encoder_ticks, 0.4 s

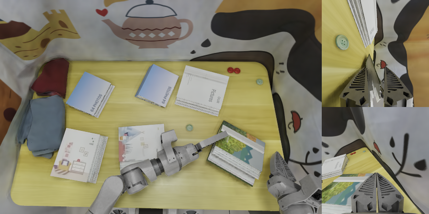R joints -131 -18 35 -146 67 -33 -27, 352 -441 56, 77 -21 -61, -41 -88 -22, 0. L joints 78 7 28 -94 -87 36 -1, 415 -248 56, 43 -90 -12, 5 -11 99, 62. Camera 278 -47 780, 33 2 -94, 2 -100 -2
557,1847,2449,385,2810,1677,1745,0,2931,2126,2372,981,1054,2455,2035,62

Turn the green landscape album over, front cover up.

639,1804,2389,298,2887,1580,1507,0,2932,2126,2373,981,1055,2455,2035,62
